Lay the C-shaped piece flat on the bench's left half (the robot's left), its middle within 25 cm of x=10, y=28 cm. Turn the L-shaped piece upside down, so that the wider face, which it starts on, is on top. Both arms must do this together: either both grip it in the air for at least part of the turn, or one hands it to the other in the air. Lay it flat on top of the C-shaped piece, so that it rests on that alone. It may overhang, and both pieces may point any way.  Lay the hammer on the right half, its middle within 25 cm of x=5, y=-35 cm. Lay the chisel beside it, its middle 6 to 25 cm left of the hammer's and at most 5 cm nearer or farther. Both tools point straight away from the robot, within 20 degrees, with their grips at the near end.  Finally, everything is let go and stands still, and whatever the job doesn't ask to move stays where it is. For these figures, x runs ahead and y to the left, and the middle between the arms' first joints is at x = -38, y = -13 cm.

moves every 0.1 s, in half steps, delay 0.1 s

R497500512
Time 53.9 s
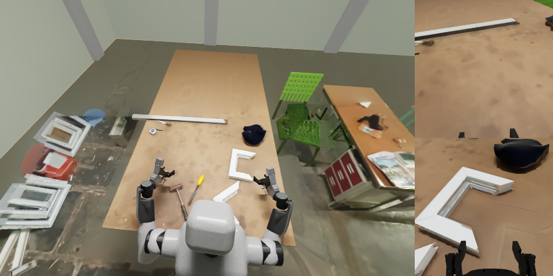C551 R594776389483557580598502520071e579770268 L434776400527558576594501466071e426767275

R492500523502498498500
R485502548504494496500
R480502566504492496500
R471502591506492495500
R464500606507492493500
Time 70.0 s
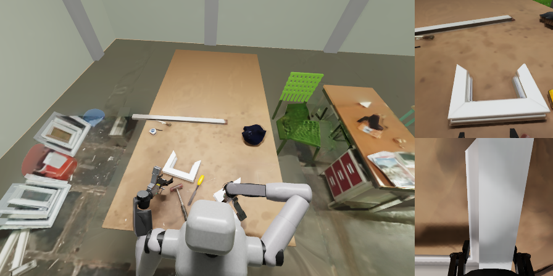C551 R530785344491600502415493447059e608693326 L433776386527558576594501466071e428765260

R482422560477530534490
R477408569470536539490
R476398579468538543490
R474396583466540546490
R476404581465540548490 L510498501499502494500
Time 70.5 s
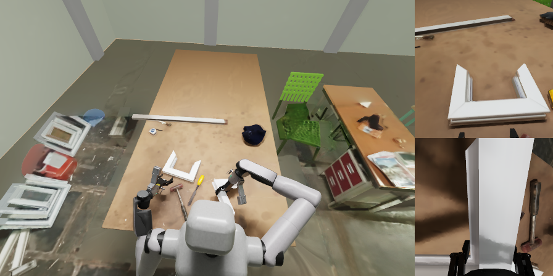C551 R523764356456588483414453478059e613690321 L433776386527558576594501466071e428766260

R476414581465540548490e497518506 L520494504499506488500
R475434577462540546490e493532513 L541488508498512478500
R473448575462538546490 L554484513497514470500
R473464573461538548490 L574476519496520458500
R473474573461538548490 L593472521495526448500
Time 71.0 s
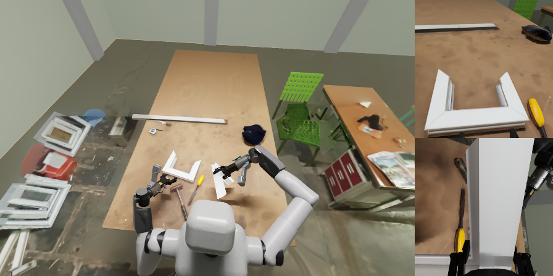C551 R514742377414549482448420531059e611697323 L446773387549551570587478455071e429767266

R475486571460538546490 L603468524494528442500
R473486571459538548490e490576505 L609468525494530440500
R474486567460536546490e490582501 L613466527494530438500
R474486565462536546490 L613468525494530438500
R479486554470530539490 L609468523494530440500e516502561
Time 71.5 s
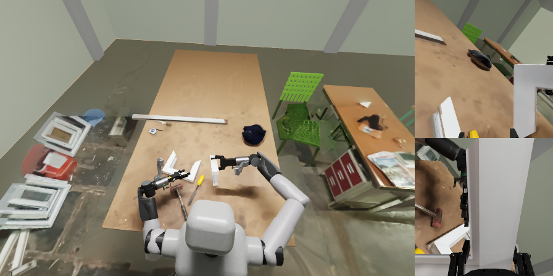C551 R507737395400506504498426568059e608710325 L474764392585517550548437439071e434770281

R482490542475522531490 L603470524495528444500e510498559
R489492529482516522490 L582484520494524458500
R492494519489510515490e495532494 L572484515494520464500
R497494508495504509490e497524494 L549486511495514474500
R498496502 L535490509498510482500e488494521
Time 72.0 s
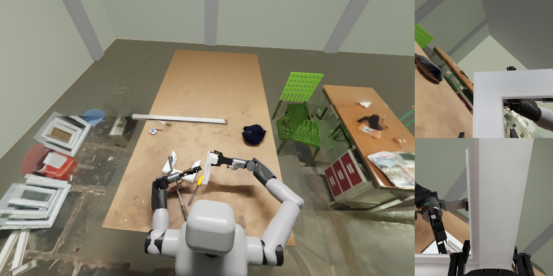C551 R504736402402491517519438576059e607717325 L494758396593484532509423436071e439770293

R500498504 L515494505499504492500e479494510
R500496504 L506510501
R502496502
R502496502
R502496502
R502496502
hold
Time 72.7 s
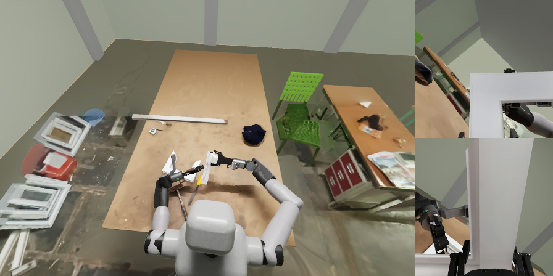C551 R504735402402490517519438576059e606719325 L496757397593480531505423436071e438769295

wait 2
L506498501
L513496505
L525490508
L533488511e501498510
L535488511e497496510
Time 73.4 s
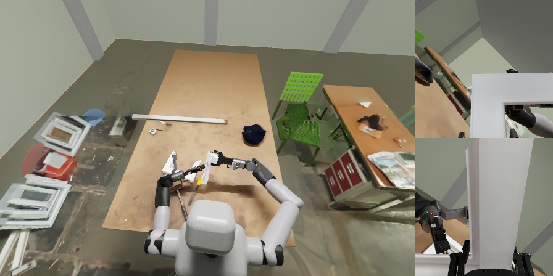C551 R505735402402490517519438576059e606719325 L500756399593480531505423437071e439769296

L531492509
L523494506
L517494504
L510498501
L506498501
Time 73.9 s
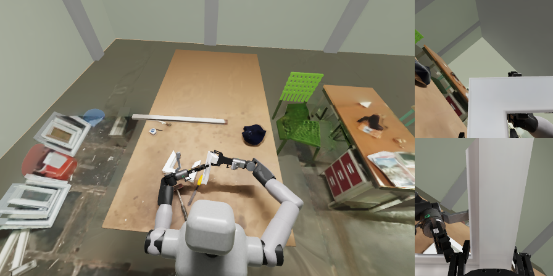C551 R505735402402490517519438576059e606719325 L504755400593481531505423437071e440769298

L504498502500500502460
L504498502500500502460e488498501
L502498500502500500460e488498499
L502500498502500500460
L502500498500500500460
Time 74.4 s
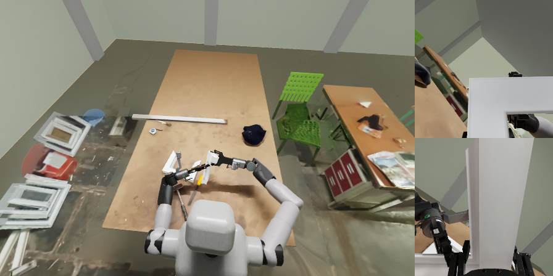C551 R505735402402490517520438576059e606719325 L505755400593481531506423436059e439769298

hold
hold
hold
hold
R498500498500500500514
R500500500500500500511
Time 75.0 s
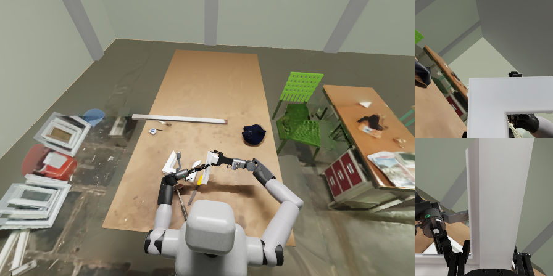C551 R505735402402490517520438576059e606719325 L505755400593482531506423436059e439769298

R500500500500500500510
R502506500 L498494502
R510506499 L498494502
R516506496 L498494502
R530508495 L498496502
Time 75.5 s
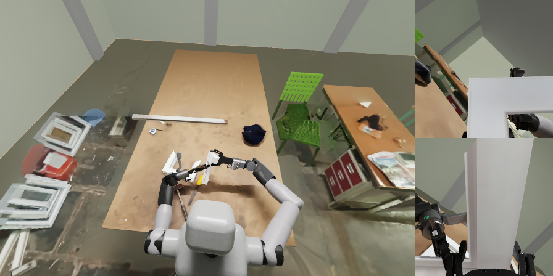C551 R505735402402490517520438576069e607719324 L505756400593482531506423437059e439769298

R537508492e518514478 L498496502
R539516488494504499500e527516467
R537520486488510499500
R516532474478516496500 L486502503501498506490
R495540466469522495500 L477504508499496512490
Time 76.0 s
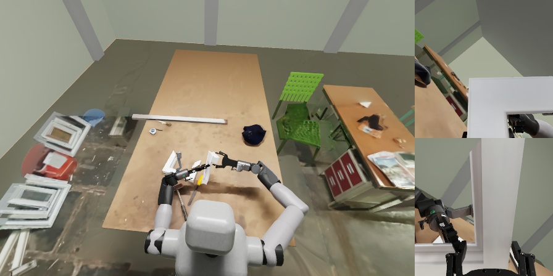C551 R513738400403493525524444579069e613720318 L505755400593482531507423436059e437768298

R461552452457528496461 L454508519497492526490
R438562446449534495461 L436510524496490537490
R419568434445536493472 L407508535497486549490e427472517
R413566432443538494491 L391510541496484559490e418462524
R407566429445536493500e468552517 L382514542496484565490
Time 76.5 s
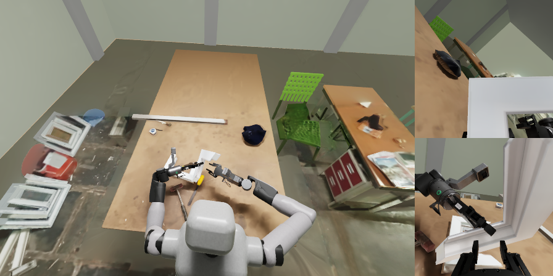C551 R499754390418517555552480583031e616723312 L486759407590518540540428443059e426763301

R398566428449534493500e439572534 L380514546496484565490
R397564430455534492500 L376522548496482565490
R394564428461532488500 L380526546496482565490
R392564428466530485500 L384540542494484563490
R388564429468528485500e331604517 L379552540492484565490
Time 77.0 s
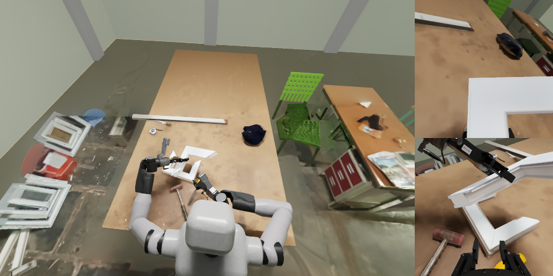C551 R480770377442546567576499565031e598738320 L460765417563559550577456454059e410751308

R399560438473526487500e334594490 L391558537492484559490
R410556441475526488500 L399558534495486553490
R431546455481520490500 L420560528496490541490
R446534463485514491500 L436562522495492533490
R465528475489510493500 L461556514498494520490
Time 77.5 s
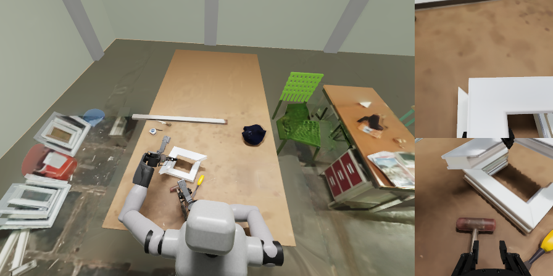C551 R460784365466566567589500545031e561756317 L434781426522583551594495466059e402739314

R470522479491508495500e431560408 L481552508499496512490e496490502
R480524482490508497500 L490542503e490488501
R484526475486506501500 L486532499
R493512491494504501500 L488516501
R498506496e488510477 L492512499
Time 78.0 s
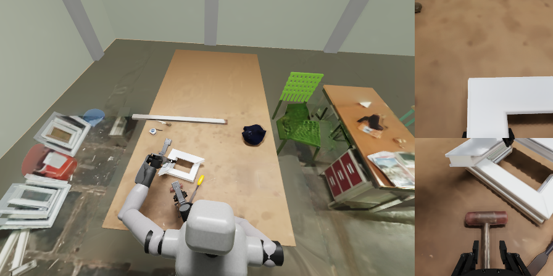C551 R455787362471570565591500540031e549764305 L433790427518584551594499467059e401737315

R500504498 L492510501500500502514
R500504496 L492506501500500502512e490484501
L492504501500500502510e490484501
L486506499
L490506497
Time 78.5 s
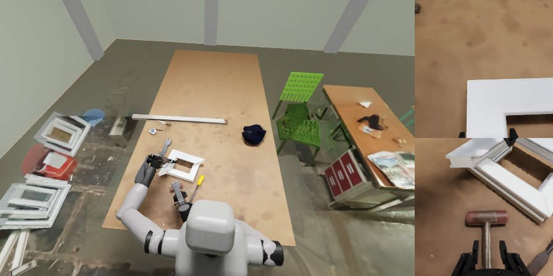C551 R455787361471570565592500540031e548765303 L433790428519584552594499467069e400736316

L490506497
L494506497
L496504498
L498504498
hold
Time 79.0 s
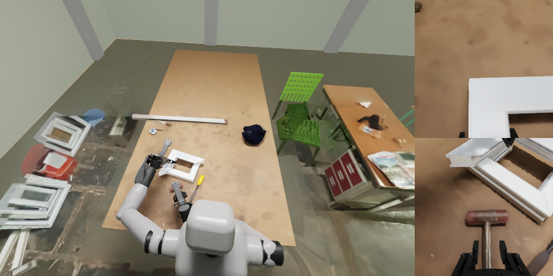C551 R455787361471571565592500540031e549765303 L432791427518584551594500467069e400736315

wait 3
R498506502500496500500 L498486496
R498512504500494500500 L497472492
R503526512502494498500 L495446488
R500536516502494498500 L494428484
R498546518e506502497 L493436489e477468494
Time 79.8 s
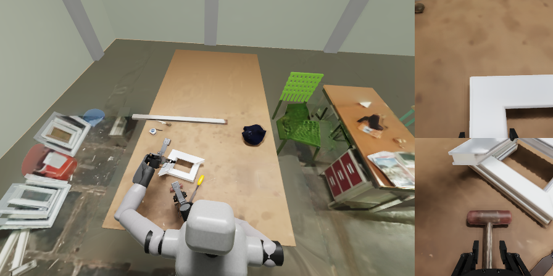C551 R454792363468571563590500544031e550764304 L431783424518585550594500467069e398734314

R496548520e501504494 L495452492e478466496
R497544512 L494476497
R497532510 L500490500
R497520506
R496512504 Le490476503
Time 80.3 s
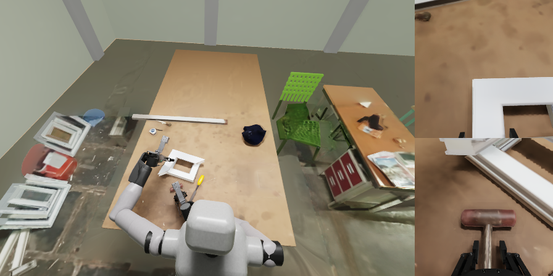C551 R453801366469571563590500544031e550765304 L430777423518584551595500467069e395729313

R496504502500498500469 Le486470503
R498500500500498500469 L494494503
R500498502500500500481
R502496502500500500485
R502496502500500500485 Le490474501
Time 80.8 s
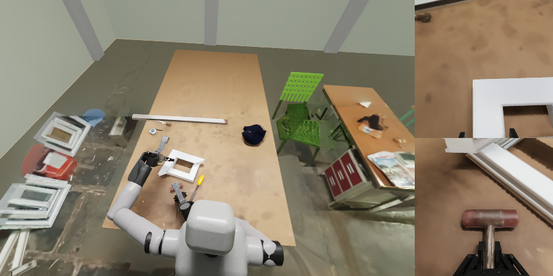C551 R452802366468571563589500545016e550764304 L430776423518584551594500467069e393726313

R500496502502500500485 Le488470501
R500482502 L492500499
R500466502
R496438502
R494414503
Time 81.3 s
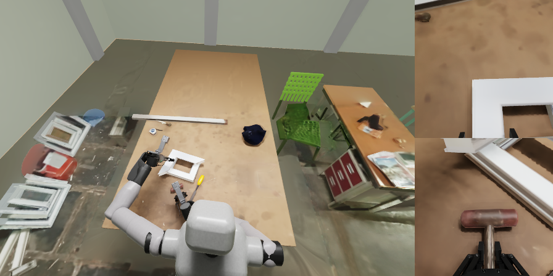C551 R454799366470572563589498545015e550764304 L430776423518584551594500467069e392723314

R490420503 Le492474503
R490440505e479500490 Le492472503
R494468503e487502489 L494498501
R496482500
R496490500
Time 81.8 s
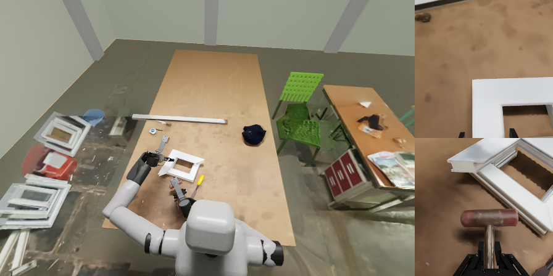C551 R453787366469571563589499545015e547764303 L430776423517584551594501467069e391720314

R496490500
R496490500
R496490500
R498492500
R498494502
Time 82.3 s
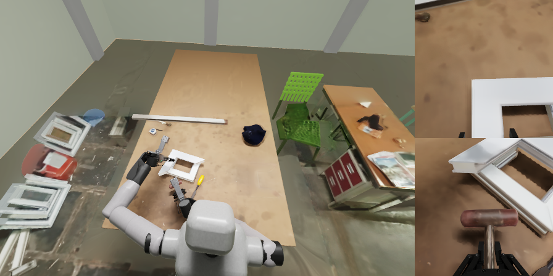C551 R453786366468571563589499545015e547764303 L430776423518584551594500467069e391720314

R500496502
hold
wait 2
R511500505500496500490
R521500508500492502490
R546500518502486502490
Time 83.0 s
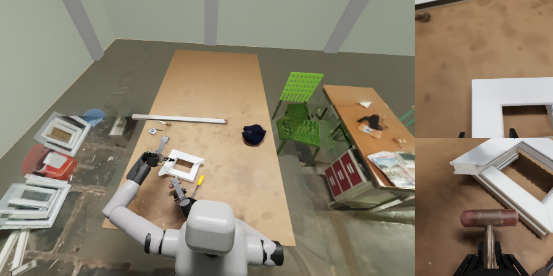C551 R453786367467570563588500547015e550764304 L430776423518584551594500467069e391720314

R565498524504480502490
R594496537508474503490 L510500495496502500468
R611496543509470505490 L519500490494504503467e501482512
R632498553508478501490 L540500482490508505478e506482520
R636496559508486501490 L550496473487510507495
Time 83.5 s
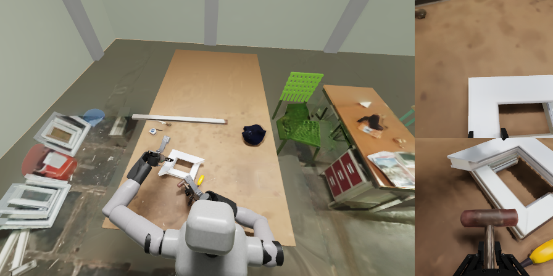C551 R474785374448566555574502568015e579759309 L433777421517587547594500465038e392717317

R632496559506504499490 L571496467483514508500
R632498559502522498490 L583496462479518508500
R622500554496542498490e525516449 L592496457478518506500e525444552
R620504553494558499490e487542447 L588494455479516510500
R609508548492566501490 L590500451483514512500
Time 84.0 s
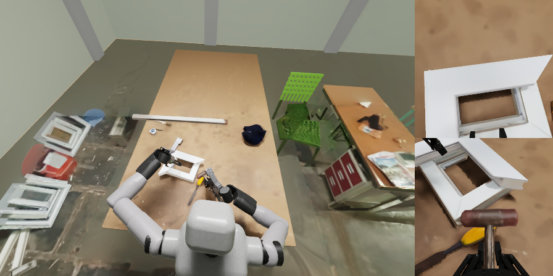C551 R507784389465566567588499547015e596755304 L452777409516595527589498455038e397711325

R601510542490566501490 L595506446487512509500
R586520540492560501490 L598520436490504505500e532470535
R574528535492552501490e434538480 L598528434496498504500e531470533
R553542523492536499490e444532479 L586532433500494504500
R538550516494528501490 L586534433502492502500
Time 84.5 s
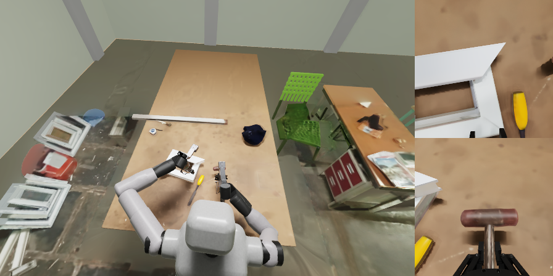C551 R528788399500569572600500500015e585763298 L475782395511597521590499456038e405705334

R519558504496514500490 L571532441504494500500
R510556501 L561530448502496500500
R504546496e488510479 L541522464
R508536497e484512479 L531514473500500500500
R500526496 L517506486
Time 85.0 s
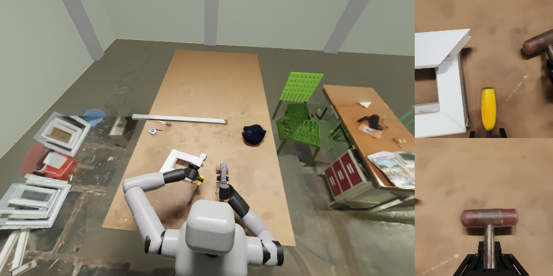C551 R531799400505570571600500494015e581766295 L487788385510597524592500462038e410708338

R500518496 L509504489
R502508498498502500515 L504502496
R500508498498502500515 L504502496
R502506498500500500513 L504502498
R502510496 L502502498
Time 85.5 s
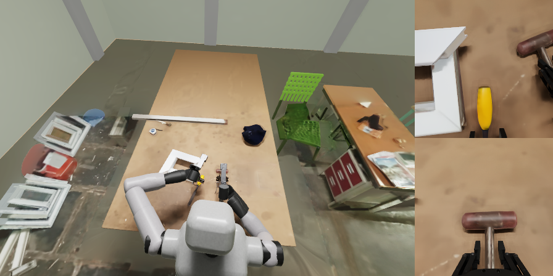C551 R531799400505570571600501493027e579767294 L488788384510597524592500462038e410708338

R501512494e493504493
R501514494e491504493
R501512494
R502506498
hold
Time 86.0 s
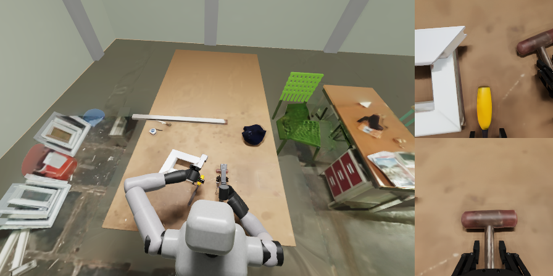C551 R531800400505570571600500493029e579767293 L488788384510597524592500461038e410708338

hold
hold
hold
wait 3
R500494498 L502512500
R500488496 L502522502
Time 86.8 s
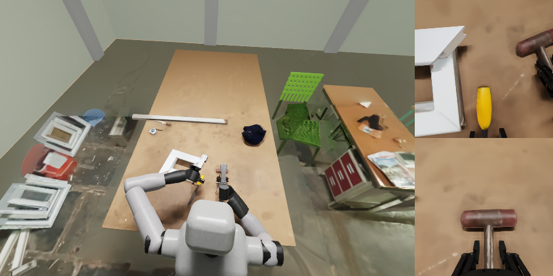C551 R531801400505571571600500493029e578768292 L489789384510597524592500461038e411709338

R497476490 L500544502500502500500
R497466486 L501558506
R504456483e476512478 L500560502
R512452483e473514473 L500550502498500500500
R526460479 L500532502
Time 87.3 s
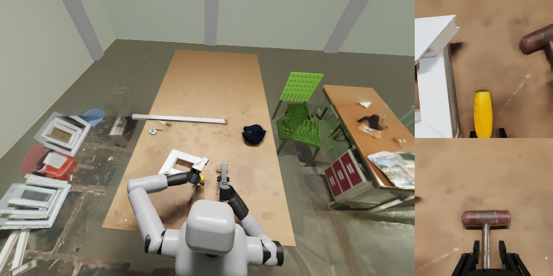C551 R532792396505571571600499493029e578769289 L489801385511596524591500459038e412714339

R540464482 L498522502e502524496
R553476487 L500508502500500500462e499520494
R555484491 L500502502500498500462
R546494493 L500498502500498500475
R536496496e517498488 L498496504500500500476
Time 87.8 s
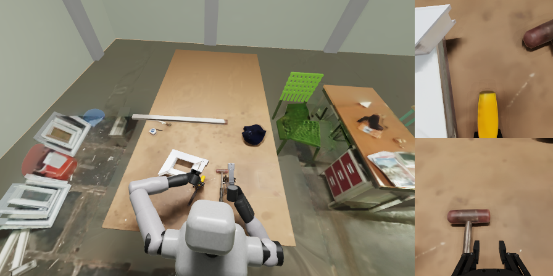C551 R543787393505570571600500493029e581769285 L489803385510597524591500459025e413717338

R518498498e507498493 L498496504500500500476
R508498499 L498494504
L500480504
L498466504
L498442504e487488495
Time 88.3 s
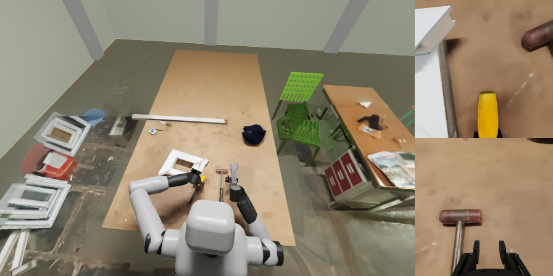C551 R545787393505571571600500493029e583769283 L489801385510597523591500459025e413716338

L498426504e485480495
L503434506
L501448506
L498474504
L498488504
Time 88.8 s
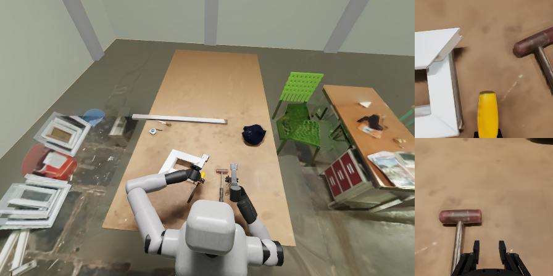C551 R545787393505570571600500493029e583769283 L490788385511597523591500459025e411712338

L498498502
L498498502
L498498502
L498498502
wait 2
L500498500500506500490
L502498498500514500490
L504496496500526498490
L505496493500536498490
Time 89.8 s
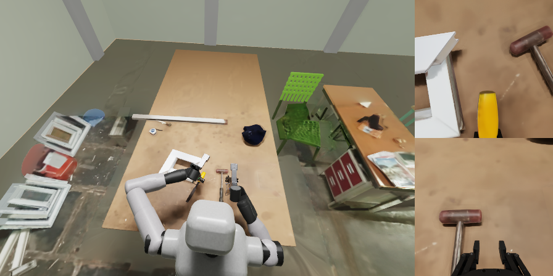C551 R545787393505570571600500493029e583769283 L490788385512597522588500452025e410712338

L505496491500540500490
L507496489500542500490
L509498489500542500490e494486499
L507498489498540500490e496480500
L501498492498536502490
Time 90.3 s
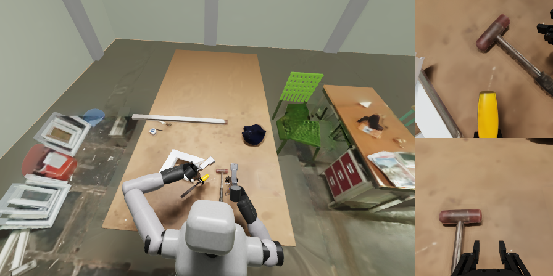C551 R545787393505570571600500493029e583769283 L492786383521596516560500420025e408710336

L501498492500534500490
L505498489500534500490
L503498490498536500490e505440510
L505498491498540500490e511426513
L500496496502542504490
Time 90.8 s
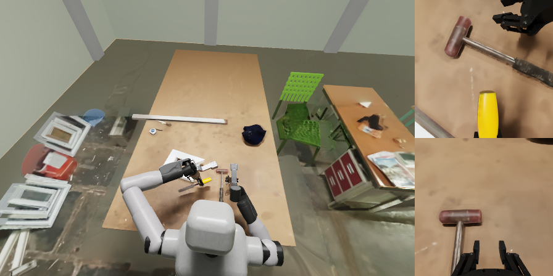C551 R545787393505570571600500493029e583769283 L494786380526596507531499405025e409702338

L503496492502548502490
L505498489500554502490
L505498489500560502490
L507500487500568502490
L507502487500572502490
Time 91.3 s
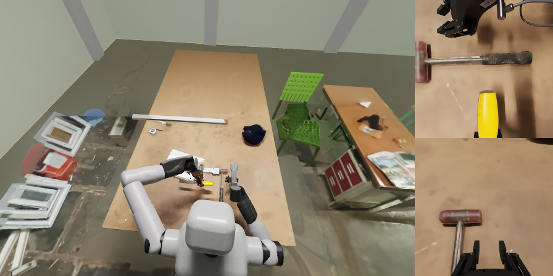C551 R545787393505570571600500493029e583769283 L496784377527596494479500402025e414691341

L507504487500572502490
L507506487500572502490
L509508485500574502490e540506520
L509508485500574502490e544508522
L513508485500574500490
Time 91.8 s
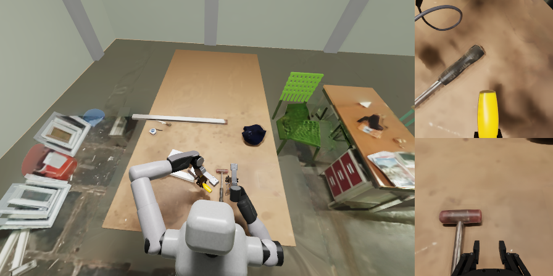C551 R545787393505570571600500493029e583769283 L498785374518596481426500432025e423688345

L513508487500572502490
L511510485500570502490
L511518485500564500490
L509526487500556500490e557496512
L507538489498540502490e555496511
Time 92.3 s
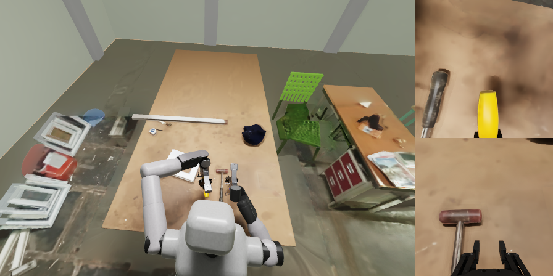C551 R545787393505570571600500493029e583769283 L501788370504596474400502493025e436691349

L500546496500530504490
L498552498500516502490
L499554494498506502490
L499544494e519520504
L499534494
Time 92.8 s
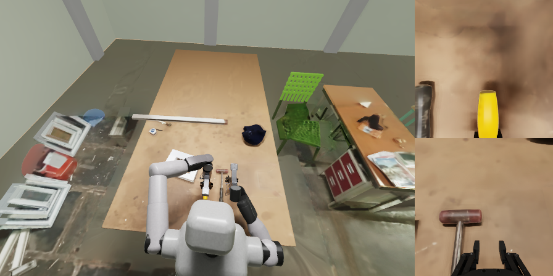C551 R545787393505570571600500493029e583769283 L501799370499597474400500506025e443694351

L498522498
L498514498
L498508496500502500514
L498506496500502500513
L498504496500500500511
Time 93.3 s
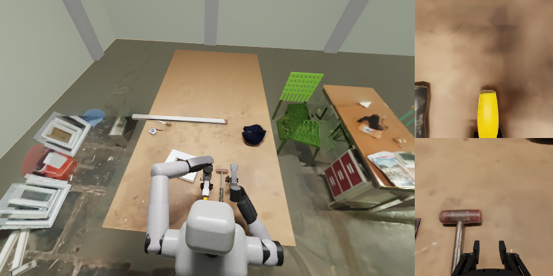C551 R545787393505570571600500493029e583769283 L501802370498597475400500507030e445695352

L496504498
L496504498
L498504498
L498502498
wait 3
L500490500
L500480500
L501454506
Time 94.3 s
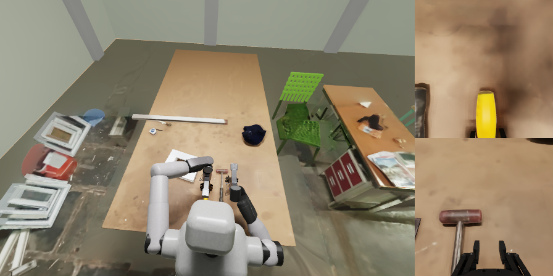C551 R545787393505570571600500493029e583769283 L501801369498597474400500507036e444693351

L501432508
L503422512
L503424512
L503442510e509452491
L503460508e513458493
